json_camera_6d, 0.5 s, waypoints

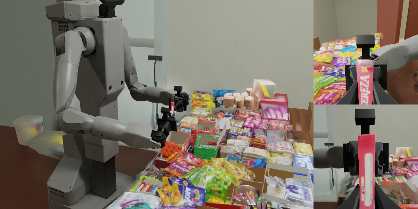R 82 55 1713, 34 -56 76, 94 12 -33, 18. L 87 20 1714, -34 24 -91, -94 -11 33, 18. Base. Camera 933, 0 -94 -34
{"right": {"position": [0.082, 0.055, 1.713], "rotation": [-0.090, -0.821, -0.564, 0.936, 0.124, -0.330], "gripper": 0.018}, "left": {"position": [0.087, 0.020, 1.714], "rotation": [0.021, -0.965, -0.263, -0.939, -0.109, 0.326], "gripper": 0.018}, "base": [0.000, 0.000, 0.000]}

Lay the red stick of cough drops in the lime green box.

{"right": {"position": [0.082, 0.058, 1.713], "rotation": [-0.087, -0.823, -0.561, 0.935, 0.126, -0.331], "gripper": 0.013}, "left": {"position": [0.086, 0.019, 1.714], "rotation": [0.021, -0.965, -0.262, -0.939, -0.109, 0.326], "gripper": 0.038}, "base": [0.000, 0.000, 0.000]}
